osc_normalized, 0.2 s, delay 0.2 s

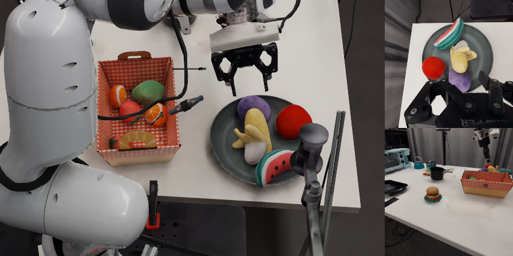R 406 -308 144, -37 -21 -90, -6 98 -20, 66. Camera -388 -197 1107, 58 1 -81, 2 -100 0

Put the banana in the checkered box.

[-0.061, -0.038, -0.168, 0.000, 0.000, 0.000, -0.51]
